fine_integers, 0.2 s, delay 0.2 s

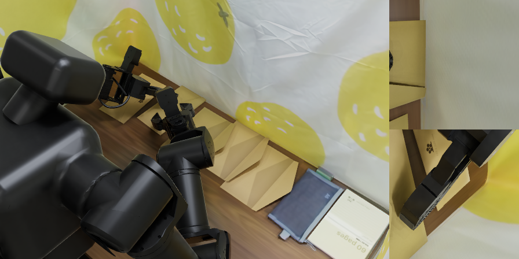R 471 110 45, 50 69 -53, 86 -49 17, 71. L 544 161 21, 69 -40 -60, -26 -92 31, 0. Camera -218 -544 1056, 51 41 -76, 63 -78 0
47073,10964,4457,-20751,-13377,-12808,7066,54377,16116,2126,24992,-1546,11194,0

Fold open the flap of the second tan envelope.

50544,12835,3037,-22539,-11914,-14209,6987,54039,16196,1446,25145,-1545,10983,0
